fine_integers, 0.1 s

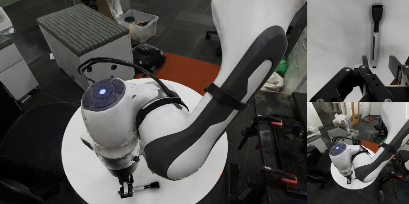R 593 223 61, 0 -1 -100, -39 92 0, 39. Camera 468 417 610, 17 -67 -72, -97 -23 -2
59317,22334,6089,6245,-30735,69,3943

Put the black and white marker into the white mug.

58835,22471,2726,6203,-30745,40,3983
